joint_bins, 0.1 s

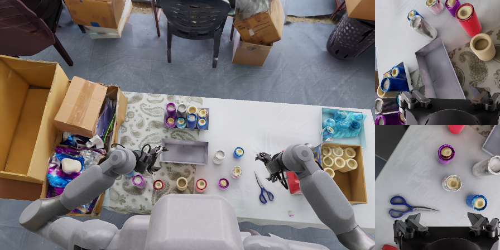R joints 45 -9 -82 122 -1 2 -82, 307 -360 191, 6 12 -99, 87 48 11, 89. L joints 39 -35 8 -130 22 22 68, 346 80 174, 24 -49 -84, -81 37 -45, 89. Camera 70 -21 1326, 36 0 -93, 2 -100 1

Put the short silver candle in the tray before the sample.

122 142 122 131 122 121 136 255 116 120 140 128 137 125 144 255
